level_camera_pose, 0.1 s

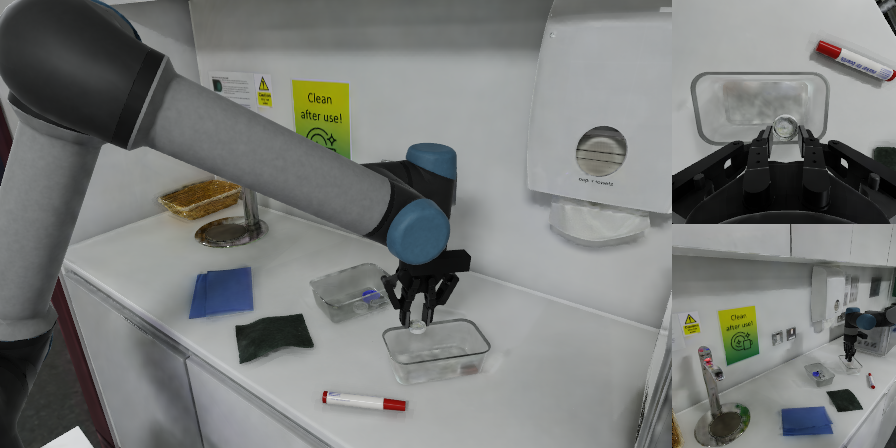R 126 478 656, -4 100 -1, -98 -5 -17, 29. Camera 573, -1 41 91, 100 3 0
R532620414496600499402495483029

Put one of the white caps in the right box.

R532619413496600500402496483000
